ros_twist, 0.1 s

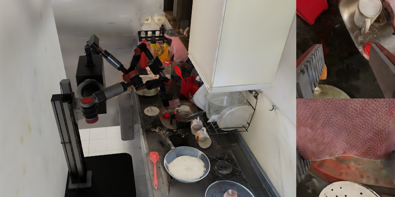R 523 32 58, 22 26 -94, -2 -96 -28, 60. L 529 207 204, 51 -23 -83, -42 -91 -1, 40. Camera 154 -1553 1226, 12 82 -56, 99 -14 0

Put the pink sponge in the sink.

right_twist: {linear: {x: 0.002, y: 0.010, z: -0.178}, angular: {x: -0.02, y: 0.02, z: 0.02}}
right_gripper: {position: 0.058}
left_twist: {linear: {x: 0.000, y: 0.000, z: 0.000}, angular: {x: 0.00, y: 0.00, z: 0.00}}
left_gripper: {position: 0.039}
